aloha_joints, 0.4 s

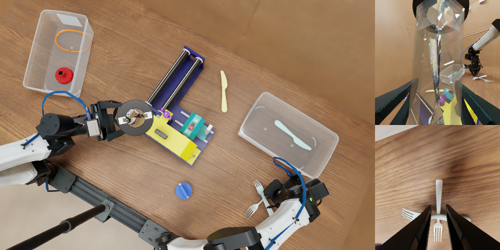R joints -36 125 95 -59 -1 -20, 333 -499 31, 0 2 -100, -29 -96 -1, 28. L joints -25 72 25 62 28 12, 307 21 292, 59 -79 18, -74 -61 -27, 65. Camera 271 -180 959, 14 8 -99, 49 -87 0
[-0.429, 1.261, 0.443, 1.084, 0.493, 0.201, 0.69, -0.624, 2.177, 1.651, -1.027, -0.017, -0.347, 0.30]

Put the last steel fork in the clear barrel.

[-0.429, 1.261, 0.443, 1.084, 0.493, 0.201, 0.26, -0.628, 2.203, 1.622, -0.980, -0.017, -0.346, 0.30]
